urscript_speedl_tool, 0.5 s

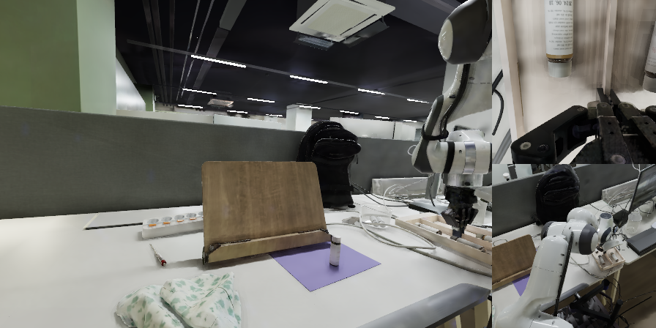R 743 265 645, 12 99 2, -97 12 -21, 5. Camera 305, 0 10 100, 100 -5 0

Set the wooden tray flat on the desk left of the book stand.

speedl(in_tool([0.052, 0.002, -0.108, -0.25, 0.02, 0.01]), a=5)
rq_move(255)
